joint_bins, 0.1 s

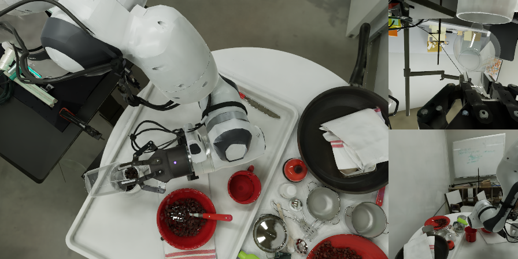R joints 12 47 -5 -105 -43 74 152, 389 -154 198, -66 -75 -3, 75 -66 -11, 26. Camera 561 -108 1120, -10 15 -98, 82 57 0

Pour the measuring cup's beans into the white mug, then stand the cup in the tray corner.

128 128 128 128 128 128 128 0
